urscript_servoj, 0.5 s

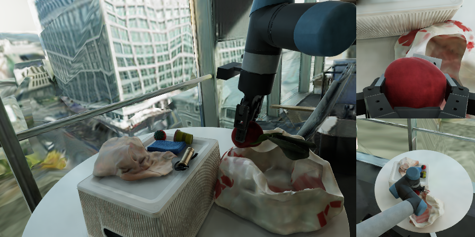R joints -196 -93 117 -123 -83 -36, 502 26 244, 19 7 -98, 35 -94 0, 58. Camera 170 422 471, 81 -49 -33, -55 -82 -12
servoj([-3.4207, -1.6271, 2.0402, -2.1544, -1.4523, -0.6248])
rq_move(80)

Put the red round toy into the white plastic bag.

servoj([-3.5692, -1.6693, 2.1271, -2.1197, -1.3849, -1.0899])
rq_move(201)
